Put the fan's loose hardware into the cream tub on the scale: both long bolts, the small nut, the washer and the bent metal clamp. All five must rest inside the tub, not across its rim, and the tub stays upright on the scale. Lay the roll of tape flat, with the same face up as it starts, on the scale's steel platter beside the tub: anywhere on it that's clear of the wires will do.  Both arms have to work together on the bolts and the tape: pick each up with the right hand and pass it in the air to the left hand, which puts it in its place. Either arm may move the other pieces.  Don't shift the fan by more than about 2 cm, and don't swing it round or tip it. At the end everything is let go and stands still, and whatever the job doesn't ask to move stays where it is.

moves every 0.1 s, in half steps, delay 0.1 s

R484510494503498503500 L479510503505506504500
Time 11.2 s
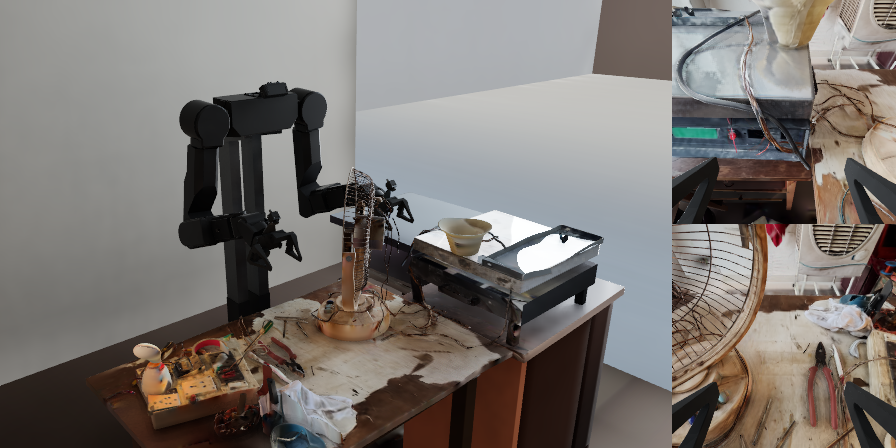C520 R464673639559540430424499435099e380681720 L553673717560540431425501434099e484680812

R465522485508498507495 L453522499509514508500
R430542468511496515483 L415538506516526512484
R402564457517494520485 L383550509522536517484
R379584450520494526480 L366556510528542517480
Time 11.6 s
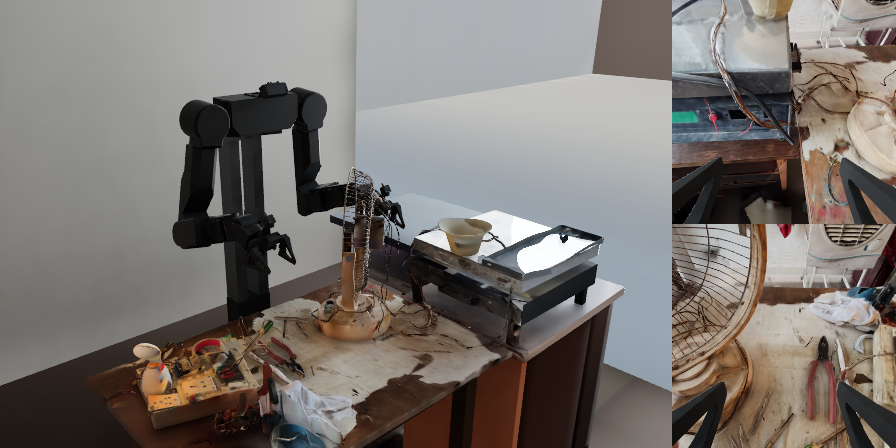C520 R459677636562546437428502431084e374678716 L542680718549552430418501443086e483680816

R376586450522494527487 L364556506528544514489
R376590447520494528479 L365560496531546514481
R376590447520494528486 L366568492538546515488
R382592450522496527481 L383568472543546511483
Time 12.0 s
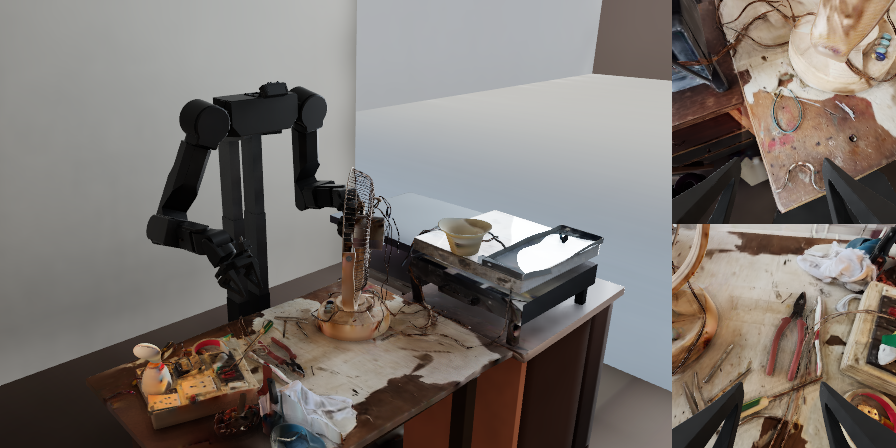C520 R437694627558566451435501424051e356669706 L513695719517575437403501475057e484678820

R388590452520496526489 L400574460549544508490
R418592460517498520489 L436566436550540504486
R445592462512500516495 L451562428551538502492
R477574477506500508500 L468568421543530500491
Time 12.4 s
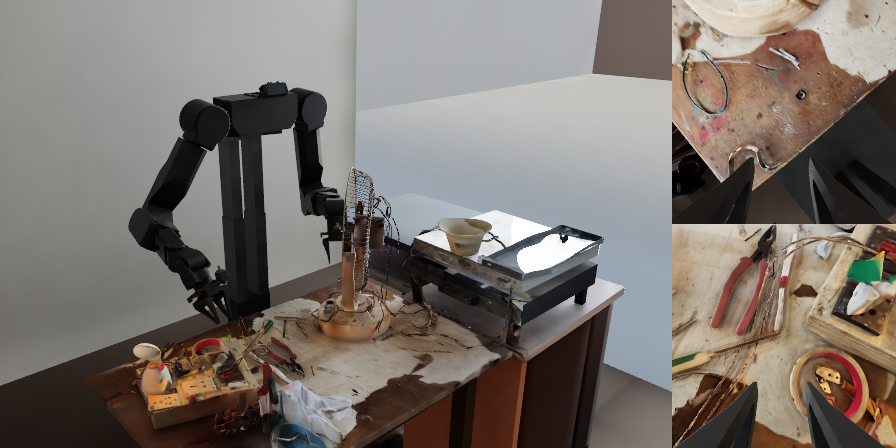C520 R422708620551576460437501422036e349663699 L499707713501593463400501501040e489680808

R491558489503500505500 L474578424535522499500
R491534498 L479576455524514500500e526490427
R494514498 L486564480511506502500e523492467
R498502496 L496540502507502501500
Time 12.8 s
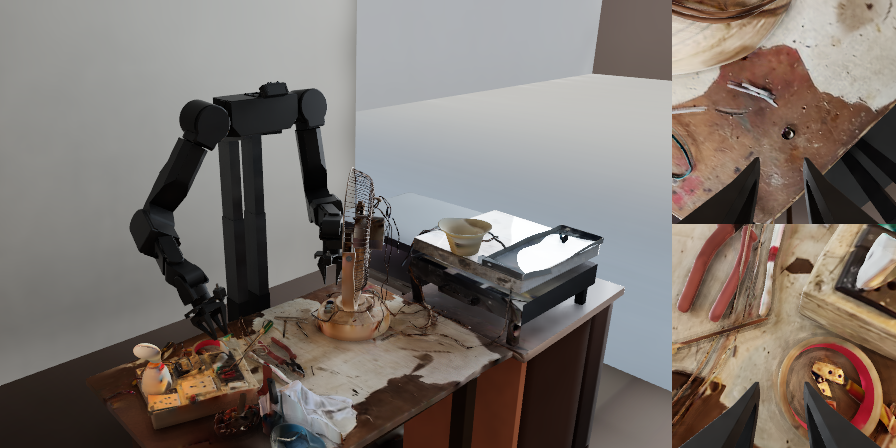C520 R420717618549578462437502422034e351663696 L494718699497598481401500514034e495680788

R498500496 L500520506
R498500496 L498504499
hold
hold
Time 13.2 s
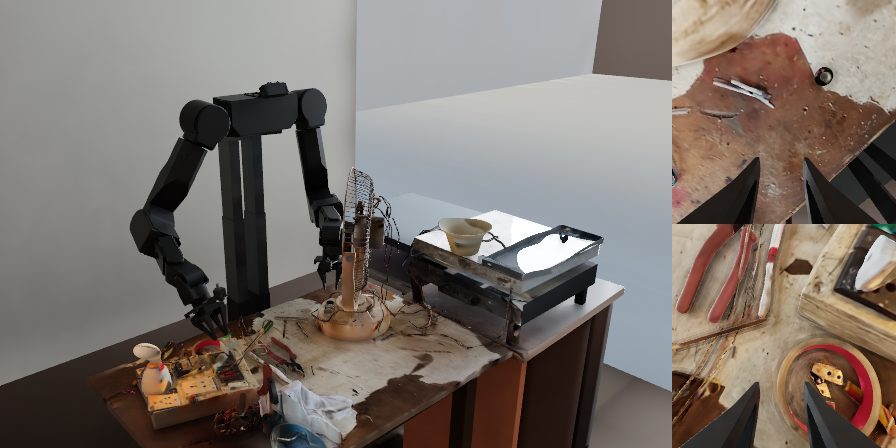C520 R420717617549578462437501422034e351663696 L494722700497599483401499514034e496679788

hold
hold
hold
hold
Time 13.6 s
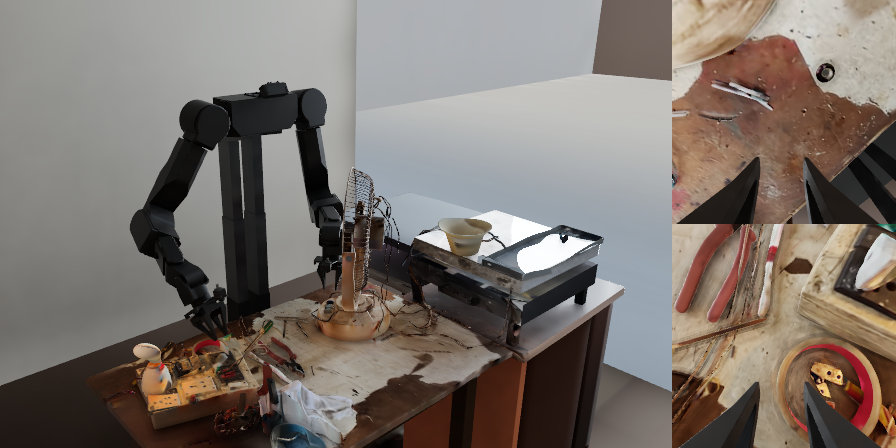C520 R420717617549578462437501422034e351663696 L494722700497599483401499515034e496679787

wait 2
L489486488494500500500
L477472475492502501500
L459456453493502499500
L442442430
L445464420496504499500e492488424
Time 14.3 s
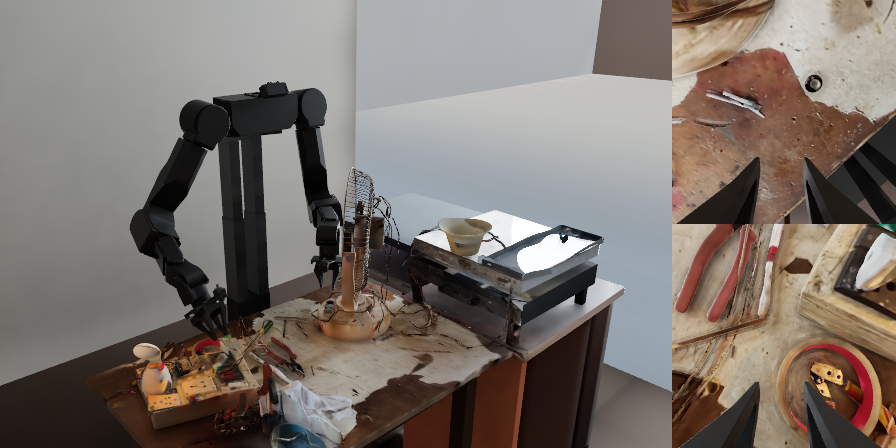C520 R420717617549579462437501422034e351663696 L490719696497599483401499514034e495679784

L463502433501502498500e509482429
L488540468507502498500
L489552491507500501500
L490532499
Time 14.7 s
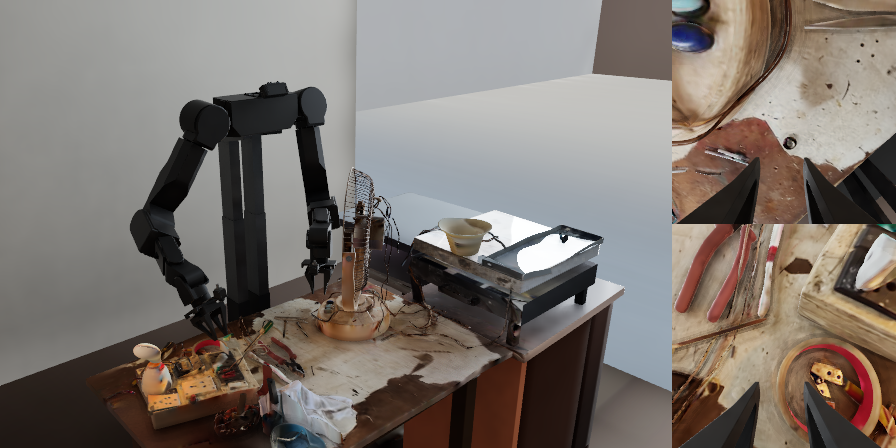C520 R420717617549579462437501422034e351663696 L485719685498598482401501515034e496677772

L489510498e501498496
L491496495
L495496496
L497498497
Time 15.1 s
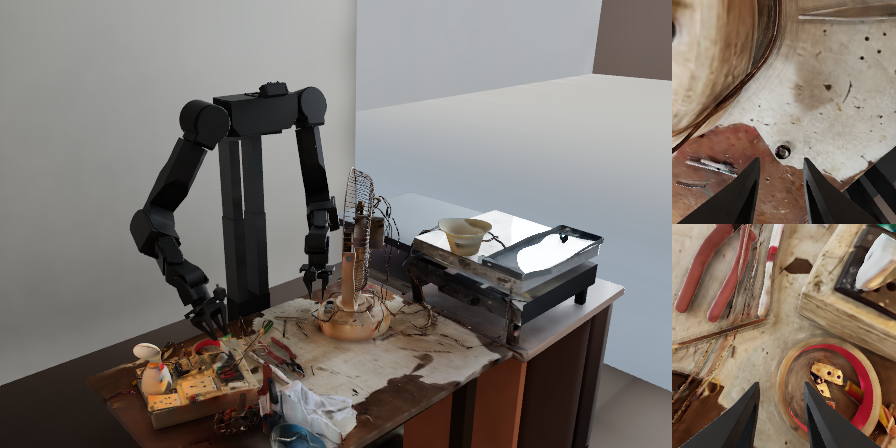C520 R420717617549579462437501422034e351663696 L484722685498599484401500515034e496676771

L497498497
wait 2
R504500498 L500504500
R508500497499502502500 L500508500
R508512497 L499516502
R509522502 L497520503e517494499
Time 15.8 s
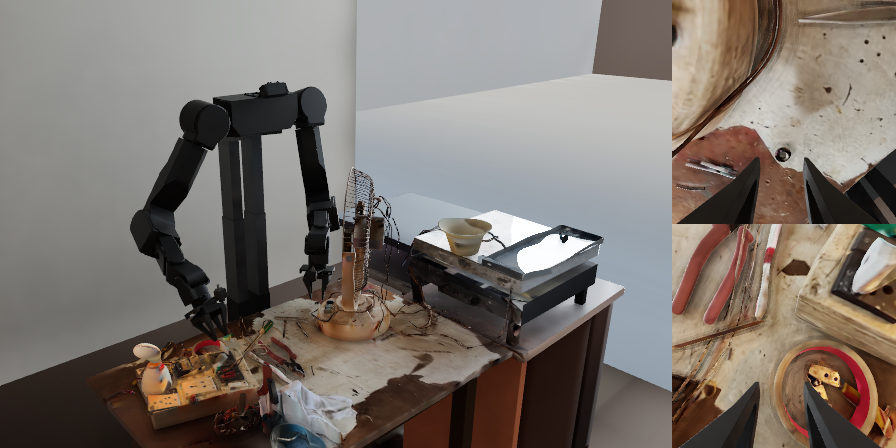C520 R420717616548578461437499422034e351663696 L484722684497598482401500515034e496676771

R505536507 L499520504e521494497
R500540506 L505516504
R499534504 L509518505
R502526504 L505518504
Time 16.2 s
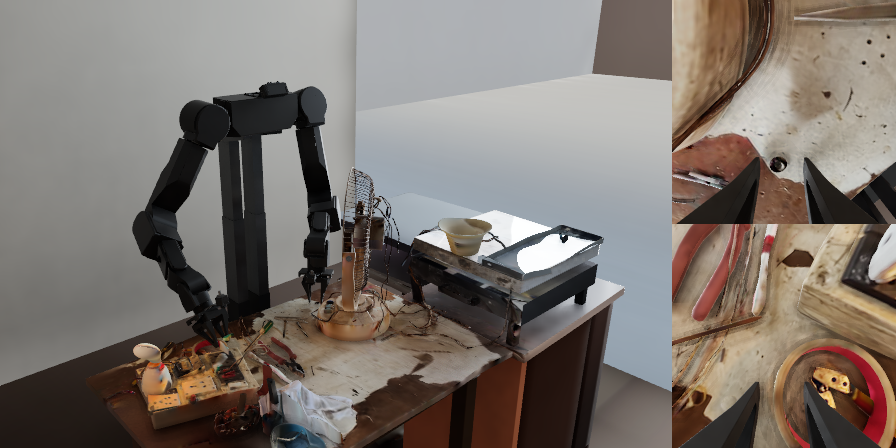C520 R421723616548578460437499422034e353664695 L483725684497598482401500515034e498676770

R502514504 L503514505
R503506503 L503512505e513496501
R505504504 L502512507e513496501
R503504503 L503510508
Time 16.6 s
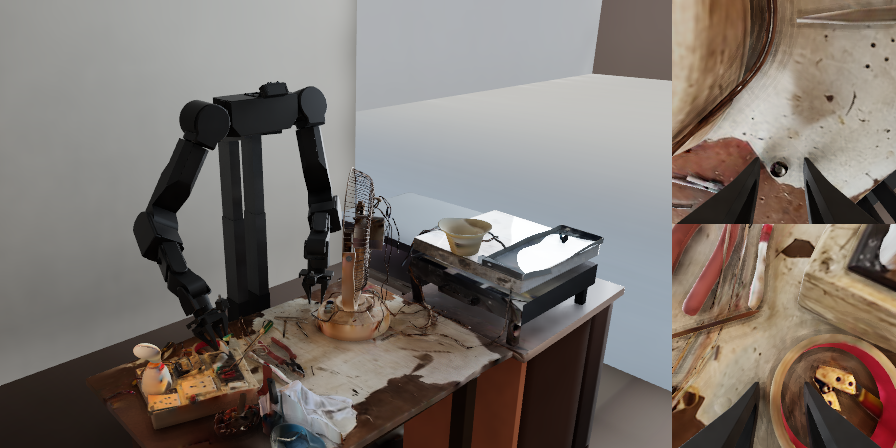C520 R421725616548579461437499423034e354664695 L483726683497598482401500515034e498675770

R502504504 L502510510
R502504504 L502510510
R502504504 L503510508
R502502504 L503510508
L503510508
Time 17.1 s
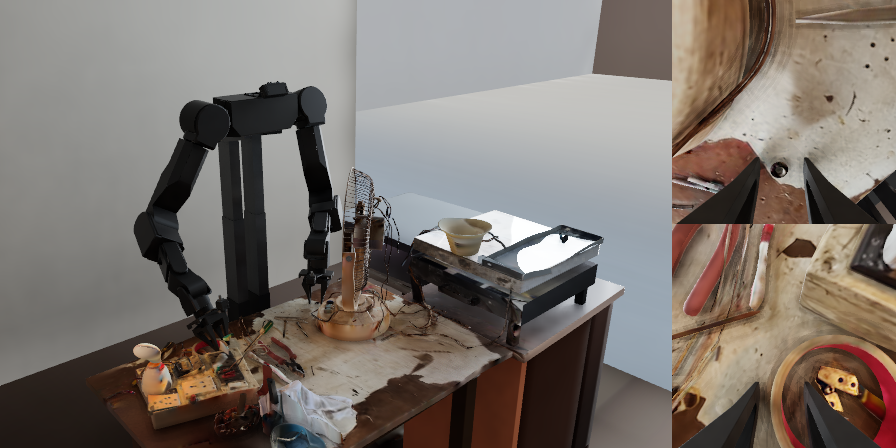C520 R421725617548579461437500423034e354664695 L483726683497598482401500515033e499675770

L503510508
L503510508
L502504510
R500500500 L502496510
R500502500500500500482 L501500508
R500502500500500500482 L502502504
R500502500500500500476 L502502504499500502487e520494502
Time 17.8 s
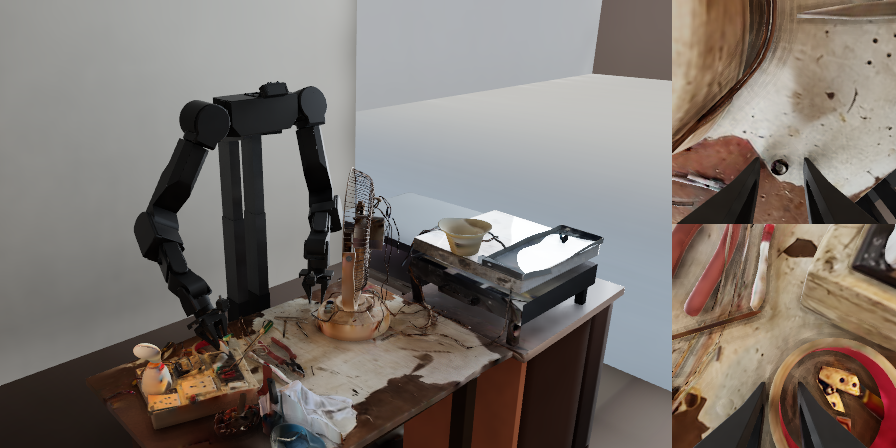C520 R421725617548579461437500423020e354664695 L483726684497598483401500515033e499675770

R499502502500500500486 L500504506500500500487e523492501
R497502500500500500489 L498504506500504497483
R498502499500500500489 L493502502500502500490
R498502499502500501489 L496500502500502500484
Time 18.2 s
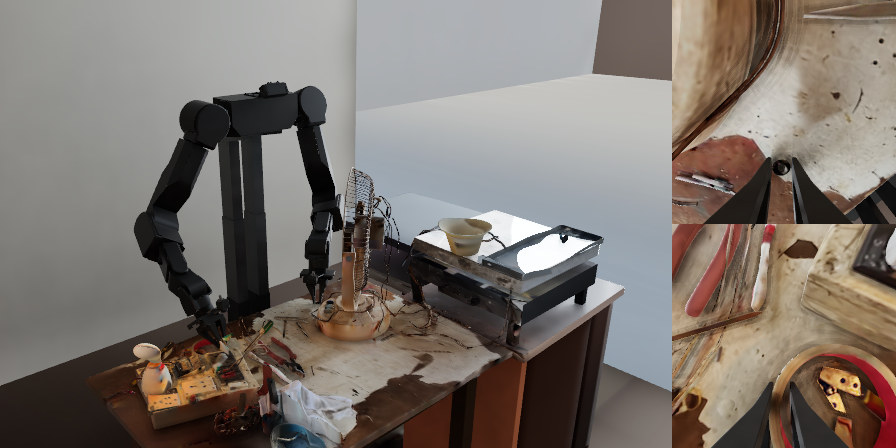C520 R421725617548578461437500423012e354664695 L484726683498598482401500515012e502674769

L500502503500500500488
L499502504500500500488
L499502504500500500488
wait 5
R499478502 L500476503
R499452502 L499454502
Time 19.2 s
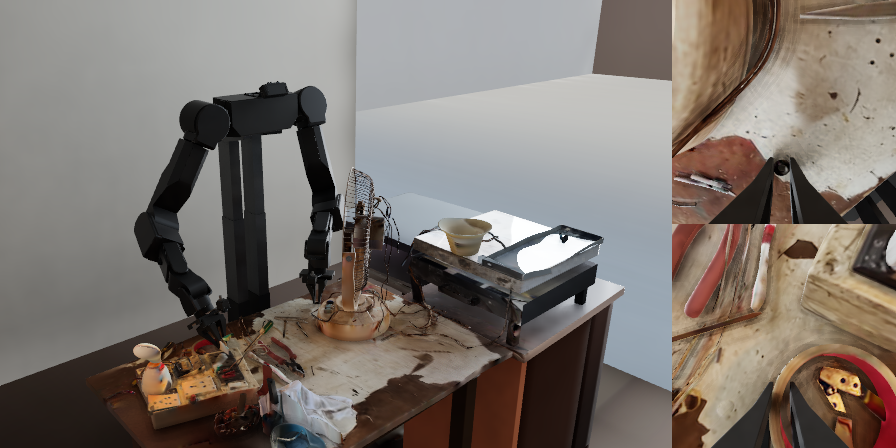C520 R421725617548579462437500423012e354664695 L484726684498599483401500515012e502674770

R508418521497490497490 L503414508487498502490
R515394534493480496490 L502382513475496504490
R528400565488462495490 L517370544455490506490e535508600
R540418594490448494490 L529374573442486508490e536506644
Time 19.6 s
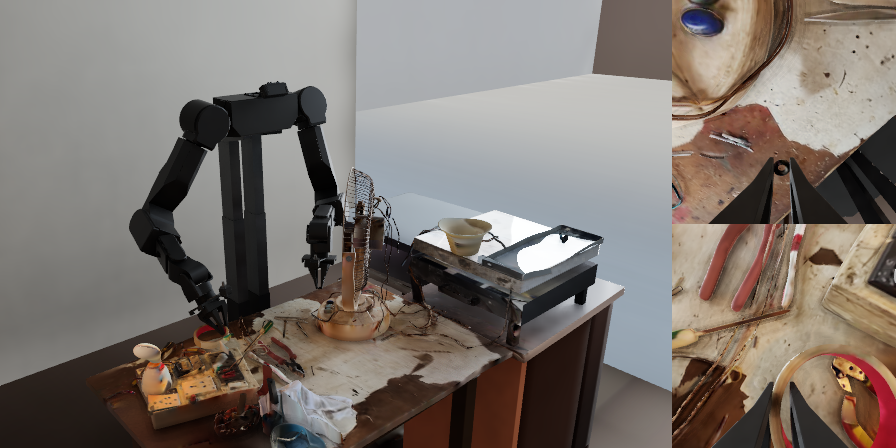C520 R423715624550581469445502417012e349662697 L486712688498597476401501512012e505674777

R550436619495440496490 L547378595445488502490
R562440629496434499490 L547374586448484505490
R576434628495430496490 L564366567453482502490
R581436627495430493490 L576370559460480500490
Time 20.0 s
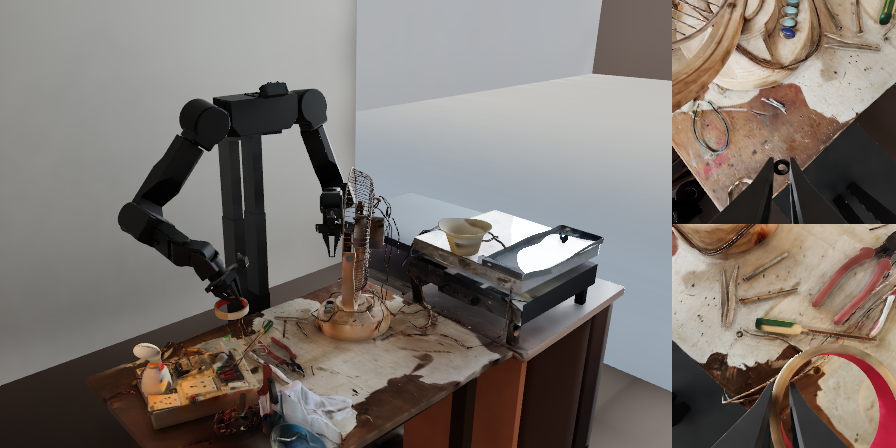C520 R434704651560580497491503400012e344657694 L499689706501582442400500498012e513672807

R586436621494430495490 L602382536469478496490
R593430616494430492490 L610394520474478496490
R591430617495428490490 L626410490480476496490
R586436621497430492490 L634414469486478495490
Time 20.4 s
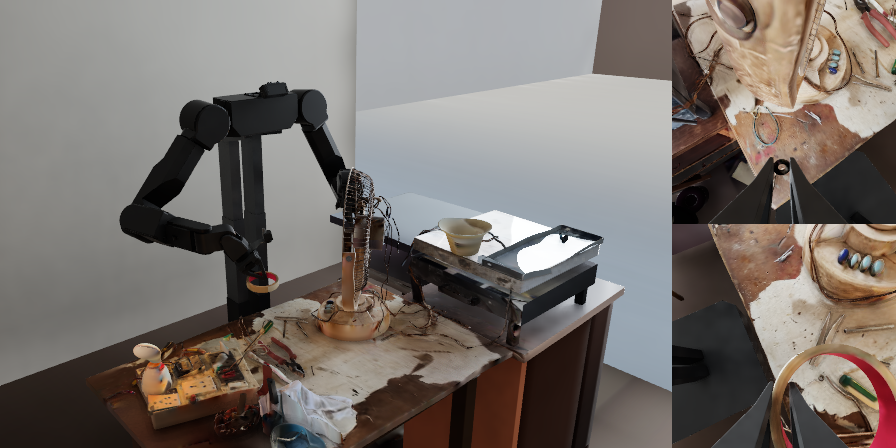C520 R449695676554580526540503408012e352656684 L520671711512572431402499482012e520666815

R584440614497434492490 L637422450493478496490e570466439
R583442615499438492490 L638438448500474497490
R562456584499454492490 L631436439504476498490
R544464560499468492490 L623436430507476504490
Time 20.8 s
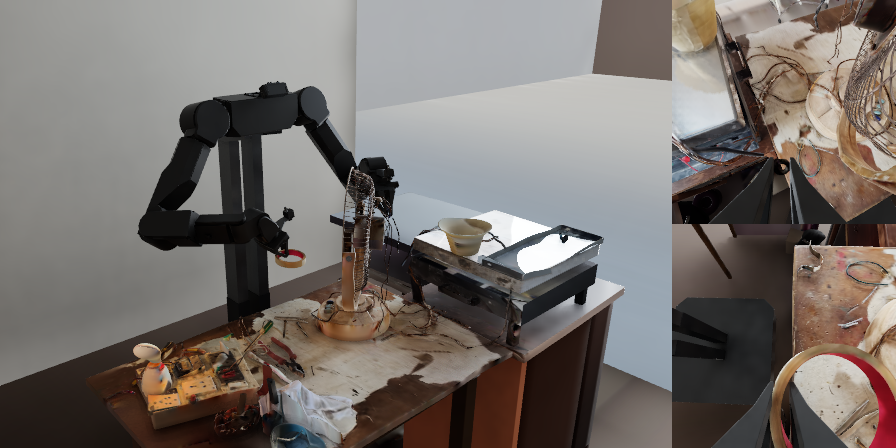C520 R462688694541580544571502429012e367657674 L544659703523571433405501469012e531660805

R519478530498486496490 L616438416509476508490
R509482514500494494490e507486483 L612448412514476512490e566416385
R505486507500498494490e499486483 L615472409522474517490e562398381
R498488499495496496490 L615492409532474518490
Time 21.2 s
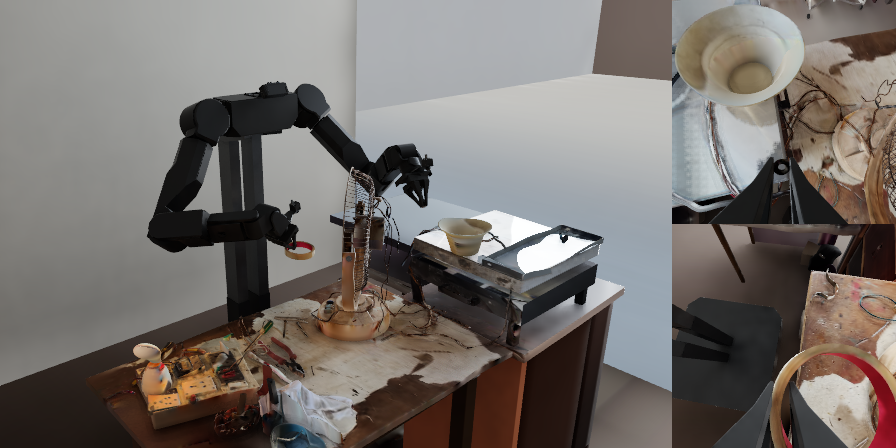C520 R466686700538579549577503436012e374657670 L571647686530579447413500451012e544644780

R498486499495498496490 L606510409533472523490
R502484501 L592524413534474525490
R503486503 L571526443528480519490
R501492498 L553524464524484515490e496402417
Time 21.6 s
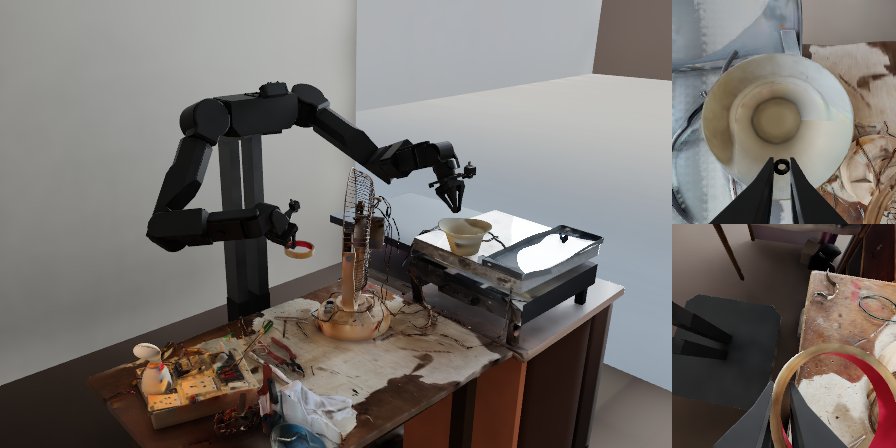C520 R466685700538579548578501437012e374656669 L588647671526590465421499439012e549626760

R500496497 L526518486513490509490e497442458
L505508497507496504490
L494502495
L492502493
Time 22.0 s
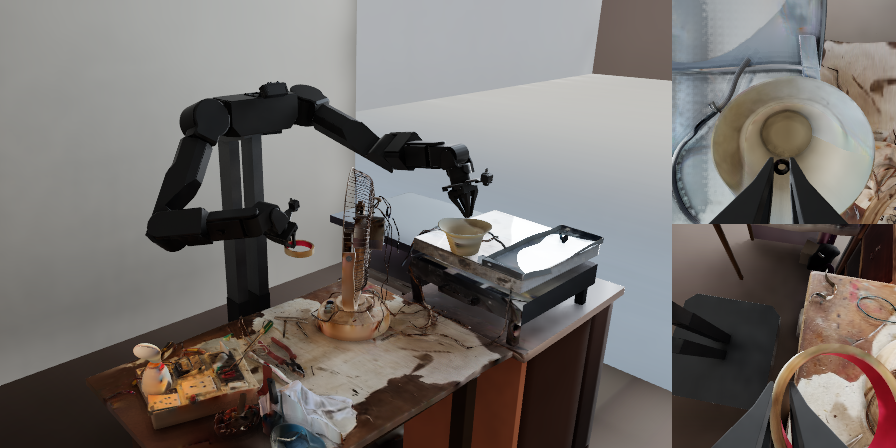C520 R465685700538579548578500437012e374656669 L594649668523594474425500433012e548615751

L491500492
L491500492
L491498492
L492500493
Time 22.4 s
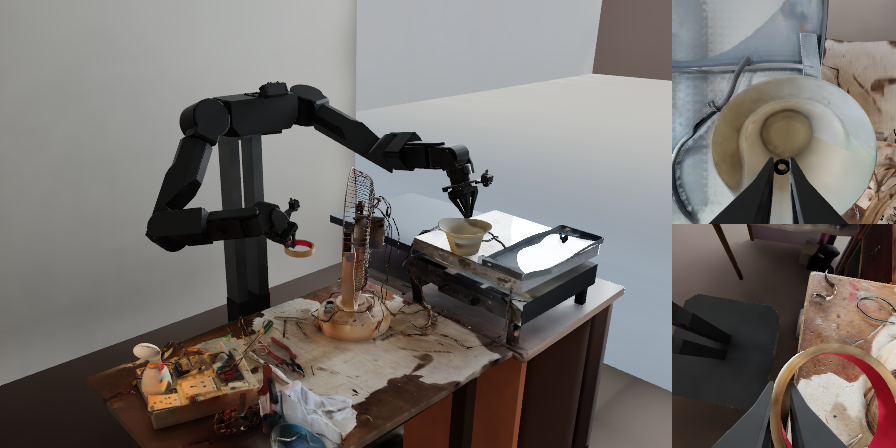C520 R466684700539579548578500437012e374656669 L593649668522594474425499434012e548615750

L497498495
L498498499
hold
hold
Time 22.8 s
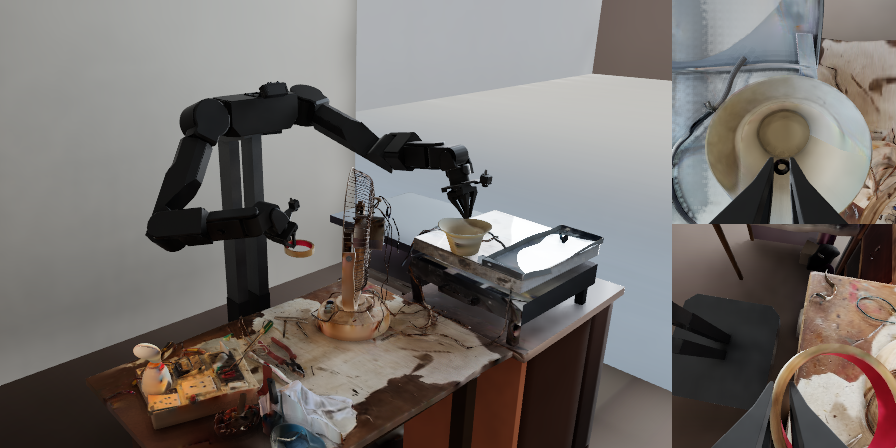C520 R465684700539579548578500437012e374656669 L593649667522594474425499434012e548615750

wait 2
L503516497
L502534494
L501562493
L502584491
L501598498505498504490
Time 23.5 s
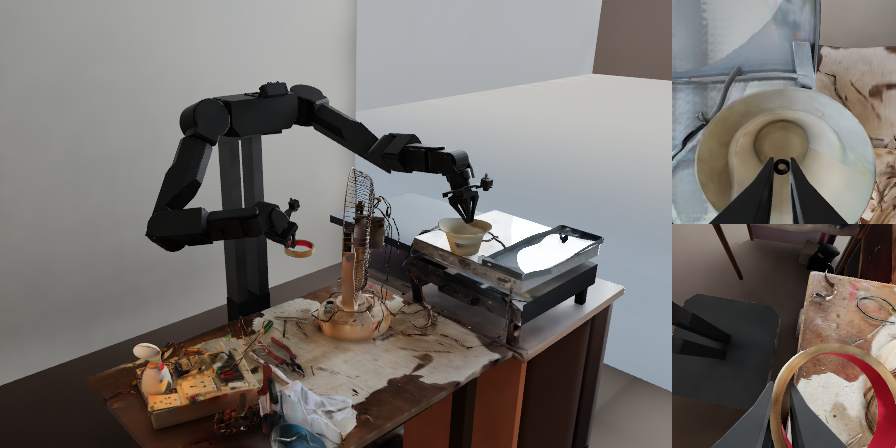C520 R465684700539579548578500437012e374656669 L594656664524592471424499435012e546615748

L500596506506496505490
L501578508506496505490
L499562507506498505490
L499534507505498504516
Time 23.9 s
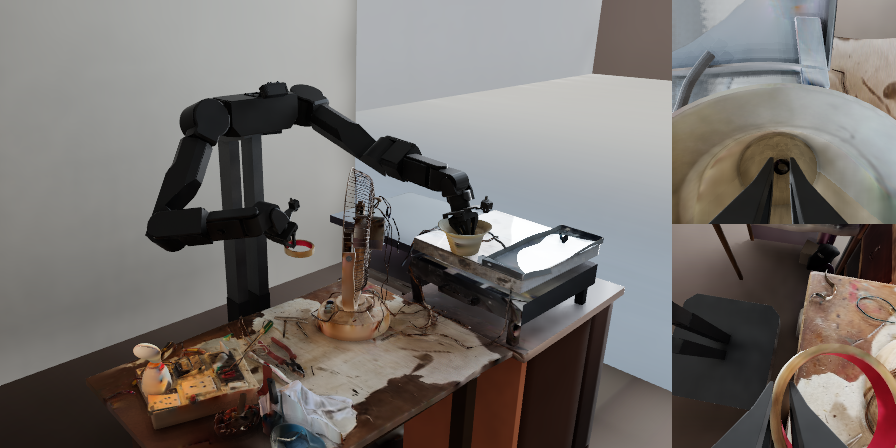C520 R465684700539579548578500437012e374656669 L594669663523593472424500435012e544616744

L501512508503496503516
L504496501500498500513
L503496500
L503496500
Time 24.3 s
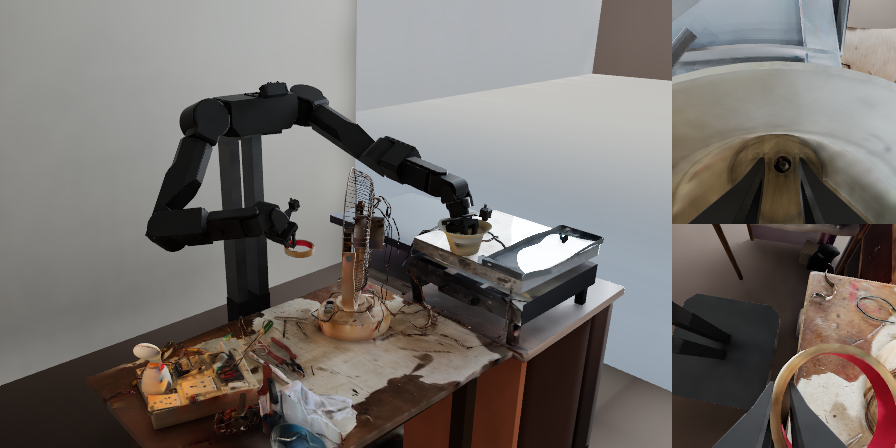C520 R465684700539579548578500437012e374656669 L594673664522594474425500434026e543616743

L503496500
hold
hold
hold
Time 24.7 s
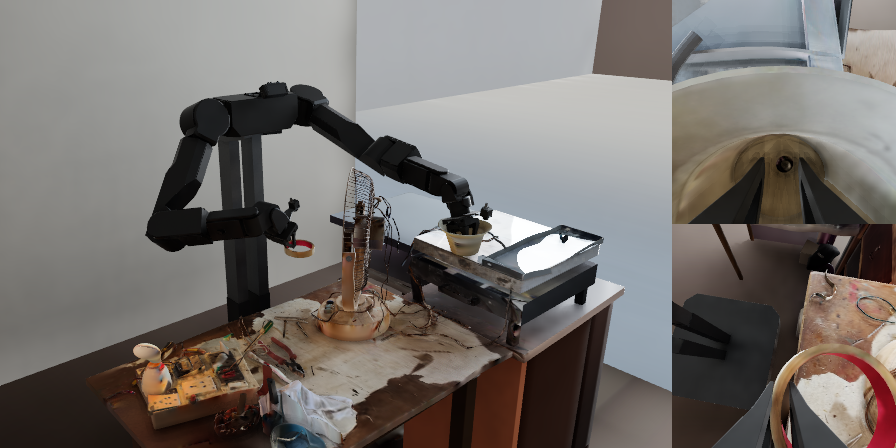C520 R465684700539579548578500437012e374656669 L594672664522594474425500434026e543616743

L496478502
L493454508
L488410505492506493500
L485390517492506493500
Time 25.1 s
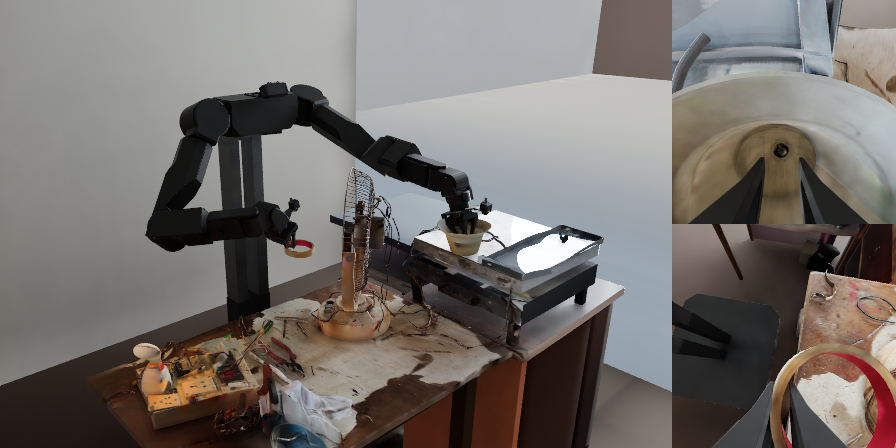C520 R465684700539579548578500437012e374656669 L593666665521595476426500433026e544617746

L461400532478518483500
L439412542461528474500
L410456570454538470500
L392474586447544467500e504612687
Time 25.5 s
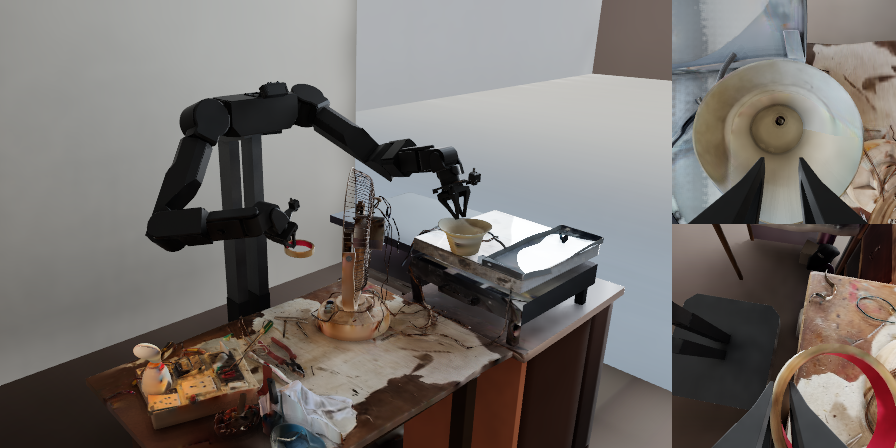C520 R465684700539579548578500437012e374656669 L585650672527587459418498442026e549628765

L373486602450546469500e490600696
L357498614456548472500
L347518616468544482500
L351532612482538490500
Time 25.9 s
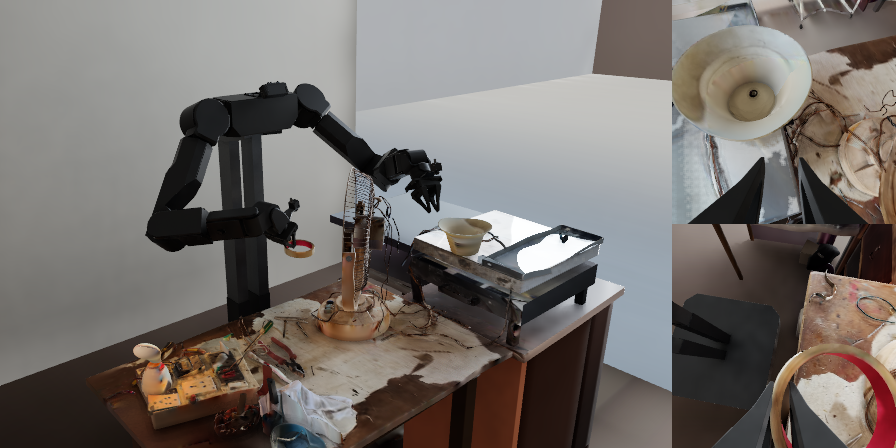C520 R465684700539579548578500437012e374656669 L568652687525571434407498463026e547643791

L367526591488534492500
L376520578490532496500
L374522571494530498500
L366532568500530497500
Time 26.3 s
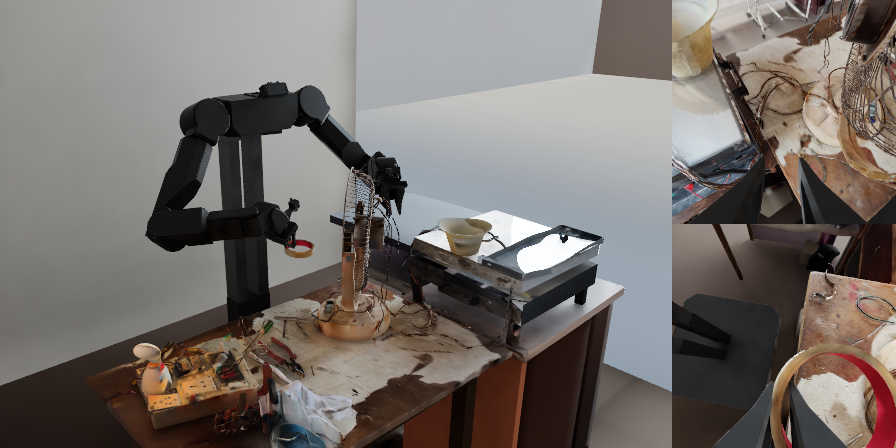C520 R465684700539579548578500437012e374656669 L542660704511565424401499485026e540650815

L356524546500530497505
L348520531501530498505e457536516
L342512505499528502500e452554482
L336506487496526505500
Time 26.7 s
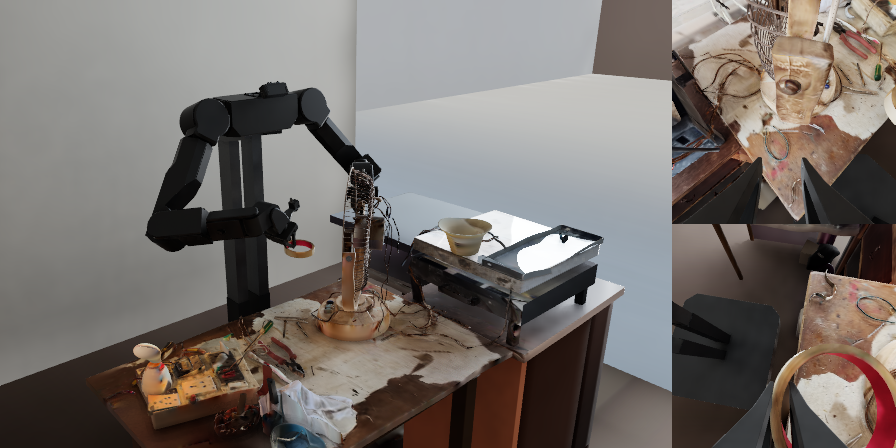C520 R465684700539579548578500437012e374656669 L517666711499566425400502503030e533654821

L349498460500540503500
L364496442503552503500
L424488417500554500500
L467500413504552498500
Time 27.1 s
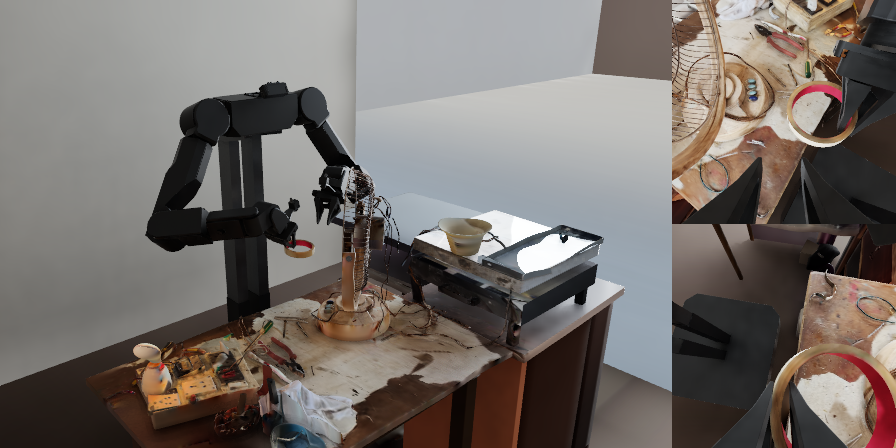C520 R465684700539579548578500437011e374656669 L483666701467565432409497542030e530661802

L502524416507538492500
L496540422507534495500
L490550451508518499500
L501554472507500498500
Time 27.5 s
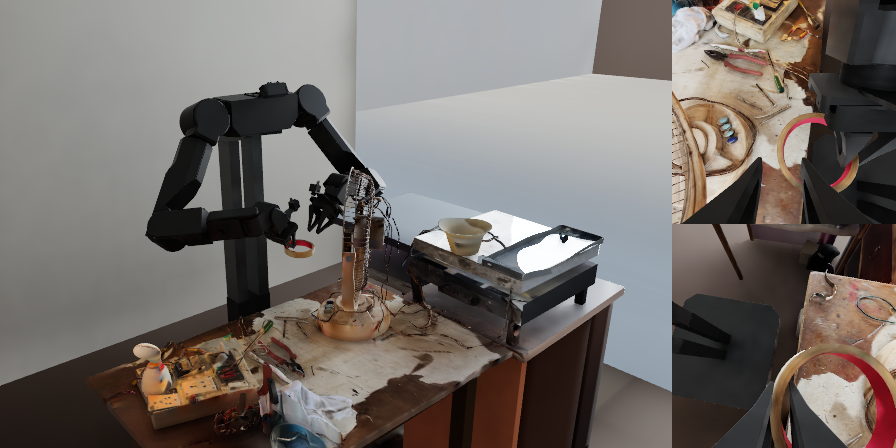C520 R465684700539579548578500437011e374656669 L481670686453568444423499563030e535657784

L501534493e483516501
L499522504e486514507
L495510503
L504504501
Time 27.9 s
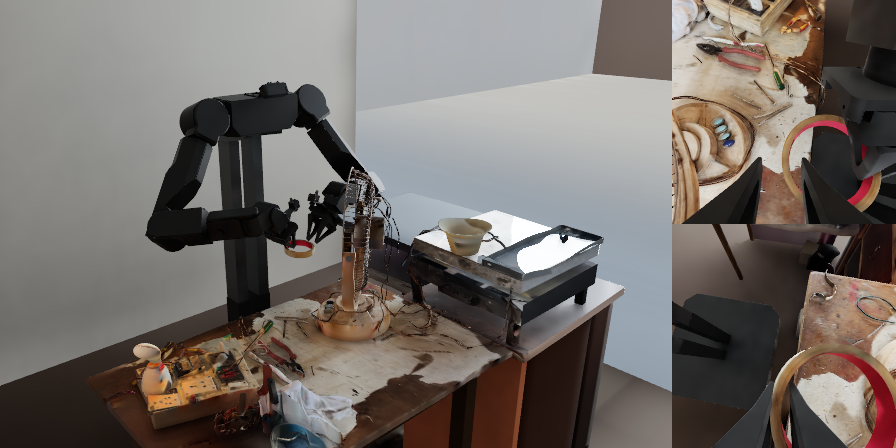C520 R465684700539579548578500437011e374656669 L480674686453569445423499564030e534657782

L504504501
L503504503
L500504503
hold
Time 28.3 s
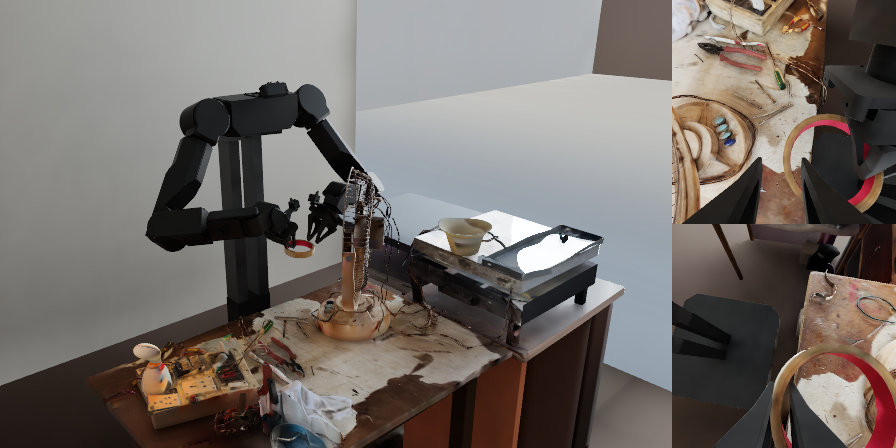C520 R465684700539579548578500437011e374656669 L481674686454569444422499563030e533658782

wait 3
L493508499501500498500
L484516497503500497500
L480524493
L482532490
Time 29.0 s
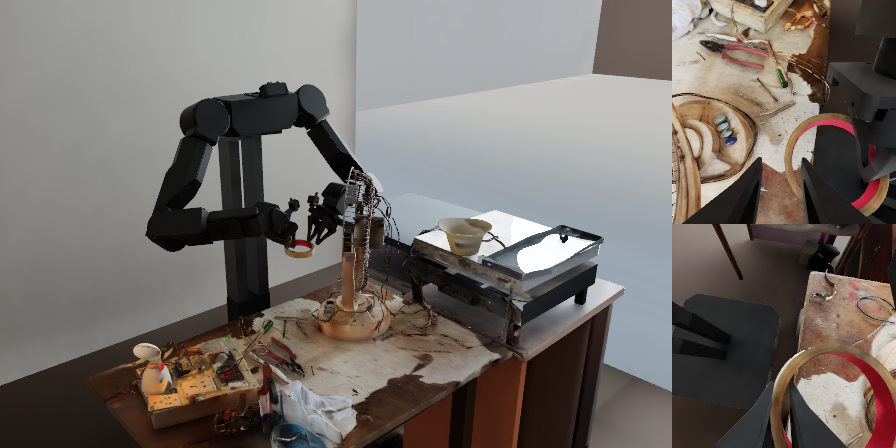C520 R465684700539579548578500437011e374656669 L480676685456570444422500562030e533659782

L487534494
L489530498
L490516499503502500487
L492510501503502500487
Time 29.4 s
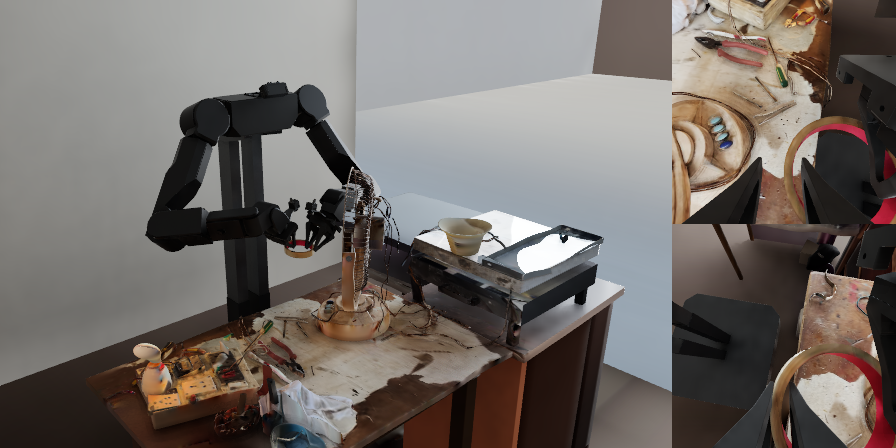C520 R466684700539579548578500437011e374656669 L479680683456570444422500562027e531660781

L494506500502500501475
L500506500502500501483
L501506498501500498494
L503506500503500500494
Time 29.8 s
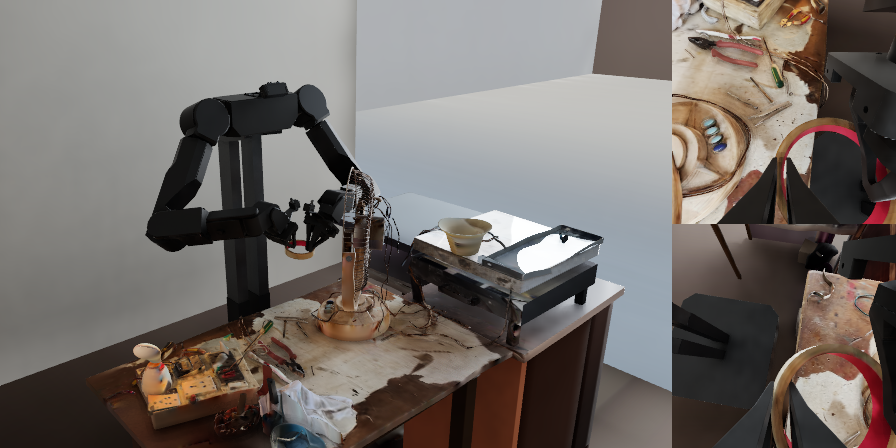C520 R466684700539579547577500436011e374656669 L477681684455570445422499563007e530660780

L504504498501500498494
L504504498
L504504498
L504504498
L503504500
L503504500
R500500503501500498520 L503504500
R502500501501500498520 L503504500
R499502502502500501516
L496494499
L494494500
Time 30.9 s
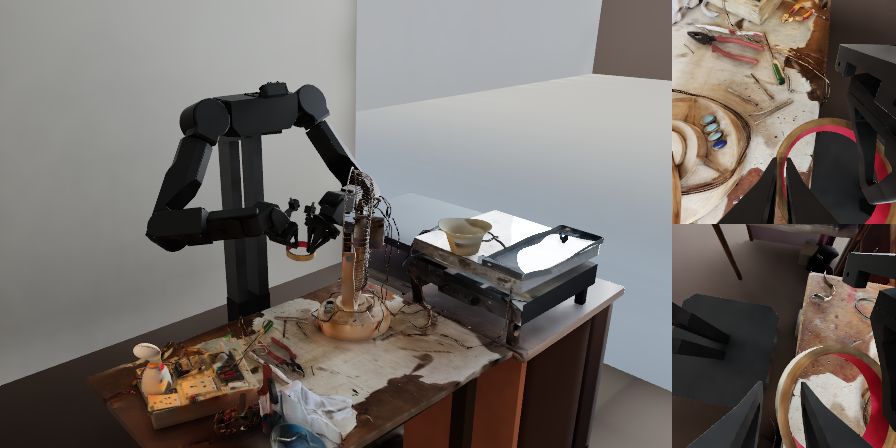C520 R466684700539579548578499437029e374655669 L478682684455571446422498562007e530660780

L496494502
L496494502
L497496500
L496496499
R495480493 L497496500
R491460486
R483458471494510500500
R483458464493520499500 L497496500
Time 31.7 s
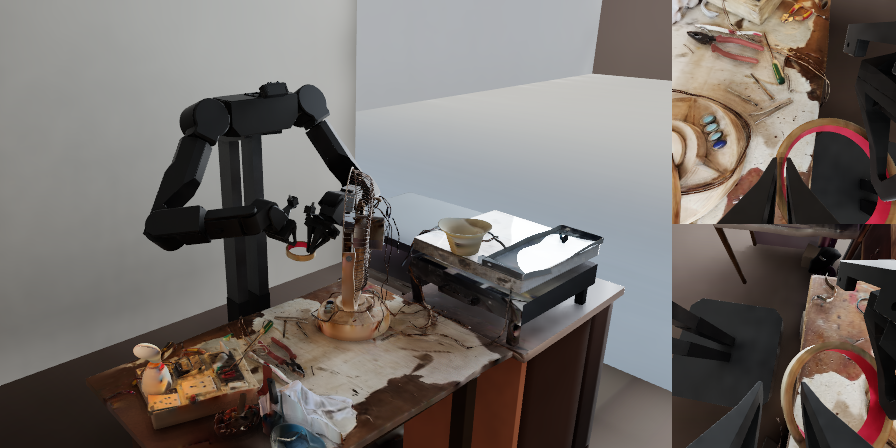C520 R464680698539579548575503434029e371653667 L478682684455571446422498563007e530660781

R481478473496526499500e452474497 L512494516499492502494
R482500479496532499500e448486513 L526490534499484502494
R478516483495530503500 L551486572500470500494
R482514487499530502500 L570484596497460500494
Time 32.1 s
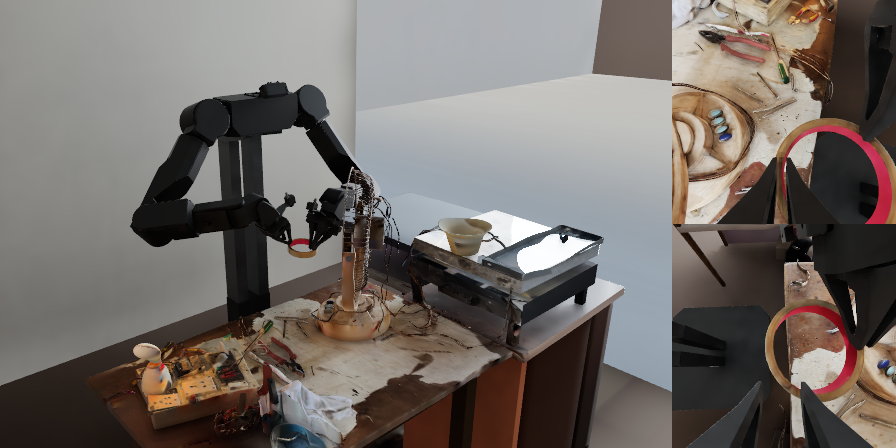C520 R461679693547580538560502420029e363650668 L482681687460571442417499556007e531660787

R487516481497534500500 L582472604494458500494
R484520478496538502500 L592468599496458502494
R483526477497548503500 L609464582494460500494
R487530473497556503500 L618468574496462499494
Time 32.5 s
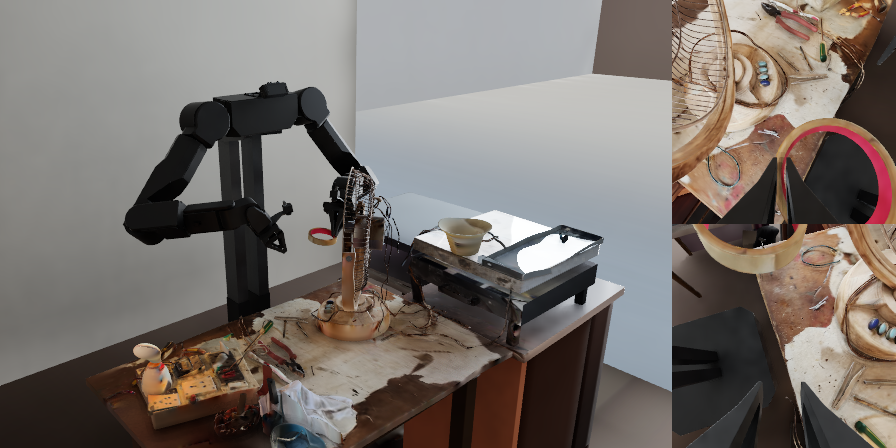C520 R458684687553582521535502406029e356653676 L500676706480570431404500527007e531658812

R493532475500556503500 L626472565498464499494
R500530473503558503500 L627474558499466502494e502458579
R505530464502560504500 L635476549498464499494e500462564
R508530464503560505500 L640478543498462499494
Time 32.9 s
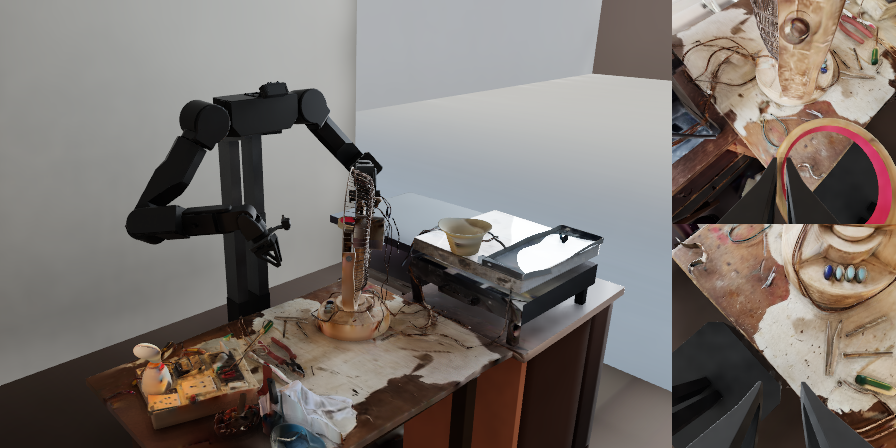C520 R456693678552585493485501401029e355662691 L528668718501567426400501500007e534648831

R510532461505560507500 L649484540502462501494
R510538455506560508500 L657488537502460501494
R510542455508562509500 L658490532503462500494
R512540452508562509500 L658488529502462501494
